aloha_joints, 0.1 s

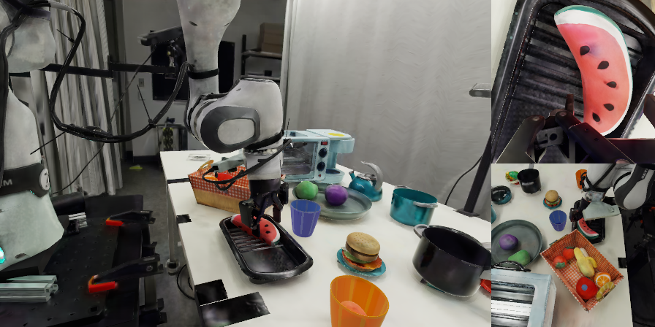R joints -15 28 11 -145 -9 182 72, 479 1 37, 16 8 -98, 92 34 18, 72. Camera 216 -486 349, 36 89 -27, 93 -36 5
[-0.265, 0.488, 0.187, -2.530, -0.160, 3.179, 1.265, 0.81]

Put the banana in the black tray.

[-0.317, 0.394, 0.244, -2.572, -0.154, 3.122, 1.263, 0.80]
